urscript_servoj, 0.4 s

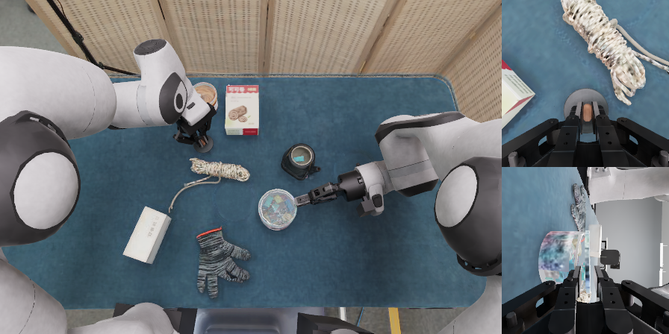R joints -12 35 1 -128 55 92 60, 367 -110 73, -36 91 -19, -7 18 98, 17. L joints 17 26 -19 -124 -6 139 86, 523 193 44, -16 -21 -96, -79 61 0, 10. Camera 154 1 858, 35 4 -94, 12 -99 0
servoj([-0.2080, 0.6060, 0.0152, -2.2345, 0.9682, 1.6038, 1.0423]) # right
rq_move(205) # right
servoj([0.2986, 0.4504, -0.3367, -2.1620, -0.1025, 2.4274, 1.4997]) # left
rq_move(224) # left

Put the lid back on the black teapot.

servoj([-0.2342, 0.6086, 0.0014, -2.1992, 0.9313, 1.5648, 1.0567]) # right
servoj([0.2516, 0.2839, -0.4053, -2.1497, -0.1476, 2.2624, 1.4037]) # left
rq_move(255) # left
